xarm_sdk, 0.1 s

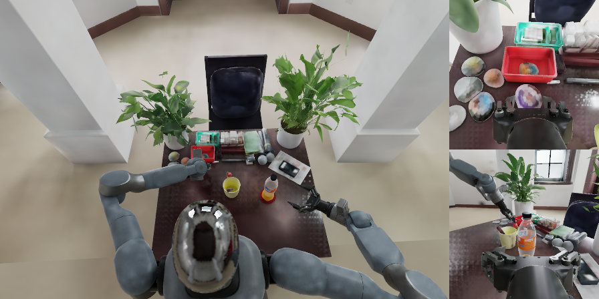R 357 -367 202, 61 72 -34, 76 -65 0, 102. L 605 78 64, 50 0 -87, 0 -100 1, 61. Camera -92 -40 1299, 55 -1 -84, -5 -100 -2
right.set_servo_cartesian([357.4, -366.9, 202.3, -179.7, -70.3, 49.4])
right.set_gripper_position(842)
left.set_servo_cartesian([604.5, 78.2, 63.8, 179.7, -29.7, 0.2])
left.set_gripper_position(504)

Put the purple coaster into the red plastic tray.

right.set_servo_cartesian([357.5, -366.8, 202.5, -179.7, -70.3, 49.3])
right.set_gripper_position(850)
left.set_servo_cartesian([610.8, 77.0, 81.7, 179.7, -31.3, 0.1])
left.set_gripper_position(378)
